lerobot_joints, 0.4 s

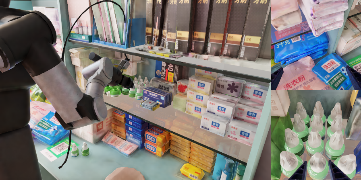R joints -29 -18 26 -107 7 65 -53, 539 -104 334, 86 9 -50, 10 -100 -1, 35. L joints 52 43 45 -125 108 49 145, 242 414 381, 75 -31 -59, -38 -92 0, 103. Camera -227 -765 749, 71 59 -39, 64 -77 1
{"right_j1.pos": -28.6, "right_j2.pos": -17.8, "right_j3.pos": 26.2, "right_j4.pos": -107.4, "right_j5.pos": 6.8, "right_j6.pos": 65.4, "right_j7.pos": -53.3, "right_grip.pos": 34, "left_j1.pos": 52.2, "left_j2.pos": 43.0, "left_j3.pos": 44.5, "left_j4.pos": -125.3, "left_j5.pos": 108.0, "left_j6.pos": 48.9, "left_j7.pos": 144.7, "left_grip.pos": 100}

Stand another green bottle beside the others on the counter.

{"right_j1.pos": -30.5, "right_j2.pos": -18.8, "right_j3.pos": 28.0, "right_j4.pos": -102.5, "right_j5.pos": 6.9, "right_j6.pos": 61.9, "right_j7.pos": -50.3, "right_grip.pos": 16, "left_j1.pos": 52.2, "left_j2.pos": 43.0, "left_j3.pos": 44.5, "left_j4.pos": -125.3, "left_j5.pos": 108.0, "left_j6.pos": 48.9, "left_j7.pos": 144.7, "left_grip.pos": 100}
